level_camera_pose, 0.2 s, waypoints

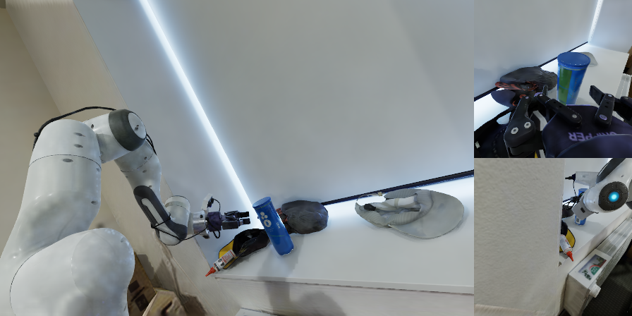R -66 238 901, 94 34 -2, -3 2 -100, 88. Camera 411, 0 1 100, 89 46 0
R484560475594534498497502400088

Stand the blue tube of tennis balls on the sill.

R481557472594534497497500400088
